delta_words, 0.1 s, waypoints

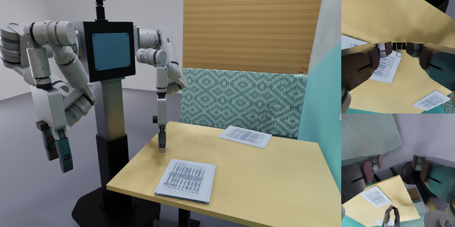R -401 472 776, 2 100 1, -70 0 72, 101. L -43 583 1093, 0 100 0, -2 0 100, 45. Base. Head 16 52. Camera 672, 0 34 94, 100 0 0

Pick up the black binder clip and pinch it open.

R right 0 tipaway 0 L right 0 tipright 1 close 1 B494519521 E499500
